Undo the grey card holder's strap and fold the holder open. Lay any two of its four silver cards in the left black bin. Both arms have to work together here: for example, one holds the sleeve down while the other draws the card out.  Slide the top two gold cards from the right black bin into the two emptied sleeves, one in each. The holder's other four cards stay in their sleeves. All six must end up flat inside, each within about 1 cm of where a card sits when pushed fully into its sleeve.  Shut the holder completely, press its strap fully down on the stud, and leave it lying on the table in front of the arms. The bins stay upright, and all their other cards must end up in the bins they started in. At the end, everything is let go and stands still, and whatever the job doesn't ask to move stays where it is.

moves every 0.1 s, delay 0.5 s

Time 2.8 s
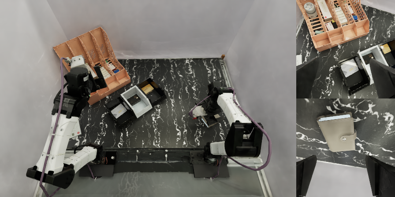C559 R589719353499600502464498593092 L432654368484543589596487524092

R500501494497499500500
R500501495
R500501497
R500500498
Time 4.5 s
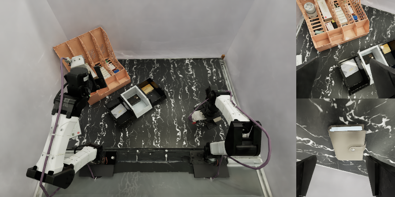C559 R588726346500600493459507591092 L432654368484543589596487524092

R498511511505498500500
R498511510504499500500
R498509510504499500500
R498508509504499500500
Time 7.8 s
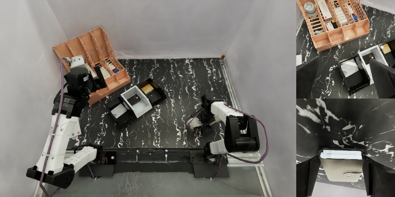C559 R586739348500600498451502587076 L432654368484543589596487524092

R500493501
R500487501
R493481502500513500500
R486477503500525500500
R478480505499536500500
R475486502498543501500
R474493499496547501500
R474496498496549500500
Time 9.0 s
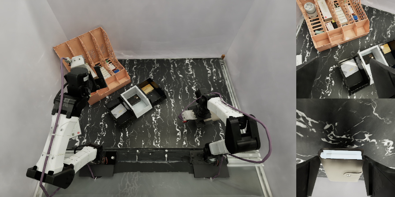C559 R578732352500600502481498598076 L432654368484543589596487524092

R470501502498550500500
R469502502498550500500
R469503503498549500500
R469504503498549500500
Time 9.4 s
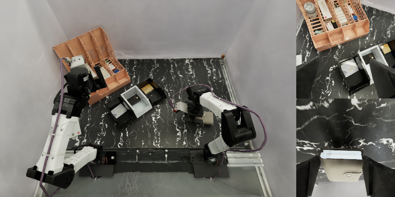C559 R569731353500600501523499597076 L432654368484543589596487524092

R472505504498546500500
R473506504498544500500
R477508504499539500500
R479509504499535500500
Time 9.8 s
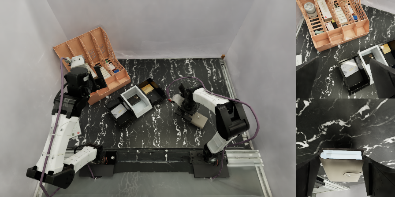C559 R560732355500600501562500578076 L432654368484543589596487524092

R484510504500525500500
R487510505500516501500
R491508506501509501500
R494506506501505501500
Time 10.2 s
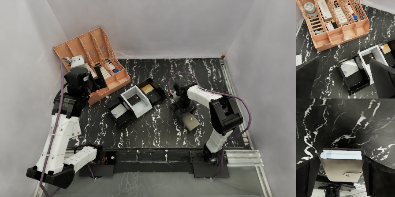C559 R552733356500600499588500548076 L432654368484543589596487524092

R496507504500503500500
R497508503
R498510502
R498510501
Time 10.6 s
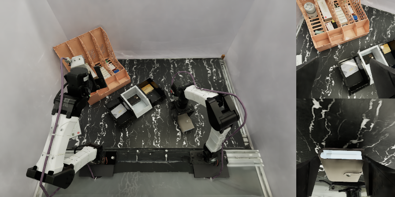C559 R549736355501600499595500531076 L432654368484543589596487524092

R499508501
R500507500
R501506499
R501506498
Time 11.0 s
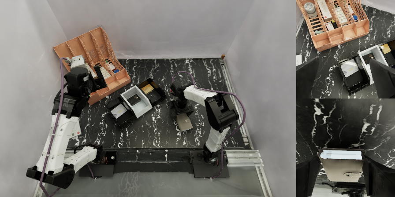C559 R548737356500600499596500529076 L432654368484543589596487524092

R501506498
R501506498
R501505498
R501503498
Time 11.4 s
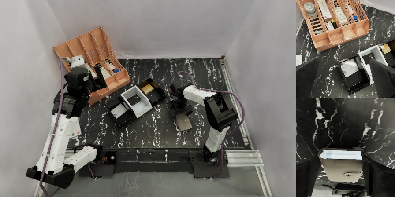C559 R548738357500600500596500529076 L432654368484543589596487524092

hold
hold
hold
R501500499500500500516
R501500499500500500516
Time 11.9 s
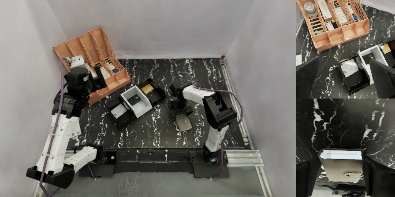C559 R548739356501600499596500528076 L432654368484543589596487524092

R501500499500500500513
hold
hold
hold
hold
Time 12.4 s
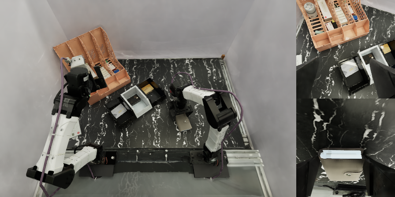C559 R548739356501600499596500528090 L432654368484543589596487524092

L524514493499511502488
L549528486499522503488
R500491501 L570539480499531505491
R500482501 L575536479501534505500
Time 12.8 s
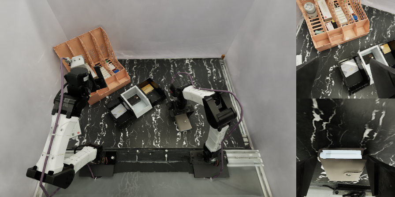C559 R548739356501600498596500528091 L432654368484543589596487524092

R500474501 L573530483503533504500
R499465503 L573529486503532503500
R499461505500513503500 L575531487503533502500
R500461504499526504500 L579531487503534502500
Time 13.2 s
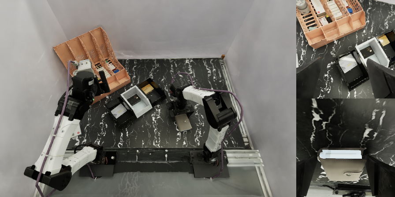C559 R548739356501600498596500528091 L444664363499548588599491507080

R504465498495541505500 L581533488503535501500
R509468494492553505500 L584532488503536500500
R511471491490559506460 L585531488503537499500
R510473490490562507460 L586530487503538499500
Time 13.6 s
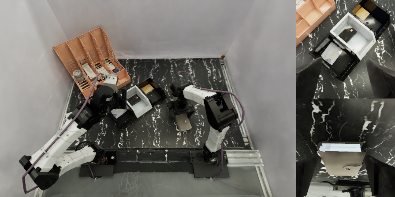C559 R548734356501600498596499527091 L466677356526551582596496472080

R511479487490563507462 L588530487503539498500
R512486482489563507489 L588531487502540497500
R512495481487562507493 L587531488502540497500
R509500485488560507500 L586527489502540496500
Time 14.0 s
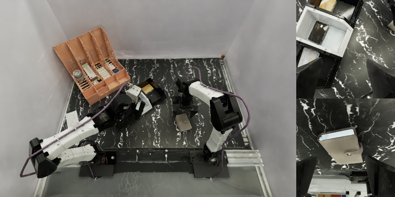C559 R552727355497600493599502484080 L488693351548557567581500441080

R504504491490550506500 L584515493504532493500
R500506497493541506500 L582506497505525490500
R497504503497526505500 L572502500505516489500
R496502505499516504500 L563503503505510490500
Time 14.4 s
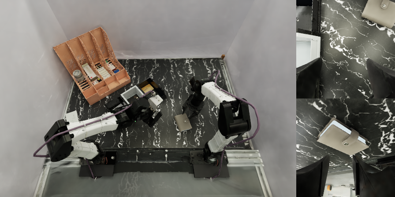C559 R557724351486599492572504430043 L510711347563565543556500417080

R497499505501508503500 L551501505504506491500
R497498504501505502500 L544498507504504491500
R498497501500503502500 L535492507504503491500
R498497501 L529489507504502492500
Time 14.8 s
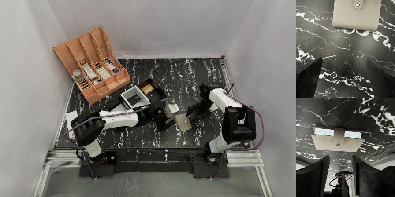C559 R560726347479597490535498407043 L530724344570567525534499406080

R498496500 L522486505503502492500
R499496500 L519484504503502493500
R499497500 L516484503503502494500
R499497500 L515484503502502494500
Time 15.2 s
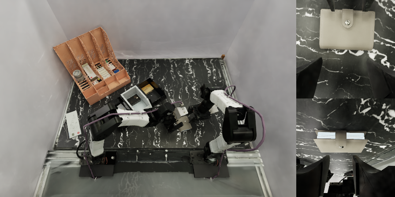C559 R559727349477597492530499405043 L540731345573565523530499405080

R500498499 L515485503502502494500
R500498499 L514485503502502494500
L513487502502502495500
L508492500501502497500
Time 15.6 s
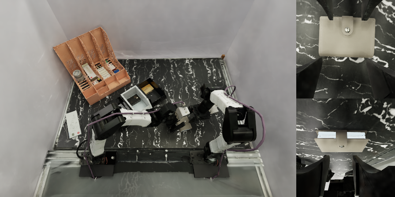C559 R559727349476597492529499404043 L542731346573564523530499405080

L504497498
L501501498
L499502499
hold
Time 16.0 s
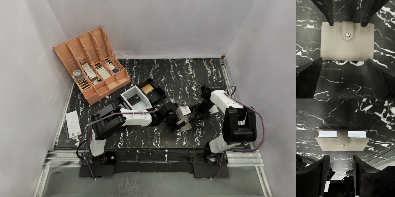C559 R559726349475597492528500404043 L544728347576561524530500405080

hold
hold
R497505500 L506499502
R493510498 L512498503
